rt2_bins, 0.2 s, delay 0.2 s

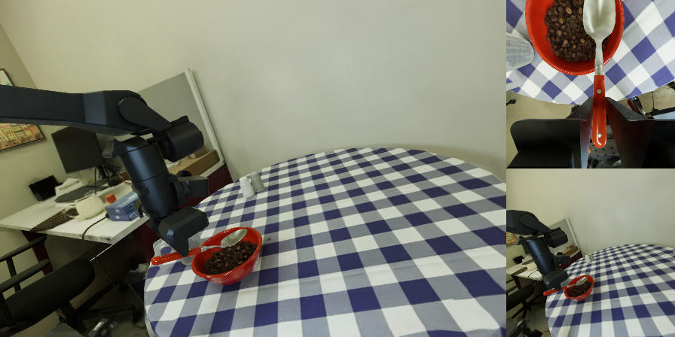R 368 -94 142, -1 6 -100, -46 -89 -5, 13. Camera 107 -428 362, 83 46 -30, 37 -88 -31

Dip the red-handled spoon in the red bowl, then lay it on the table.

0 119 99 111 118 108 128 255
